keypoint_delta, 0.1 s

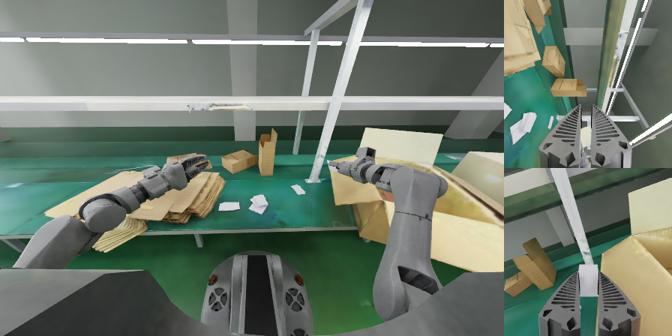R 439 375 664, 4 39 92, 94 29 -16, 45. L -197 282 540, 54 0 84, 0 -100 0, 23. Base. Head 0 30. Camera 609, 0 51 86, 100 0 0

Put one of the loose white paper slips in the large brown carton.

R520492507519498503507500496 L500500500500496500500505500 E500499
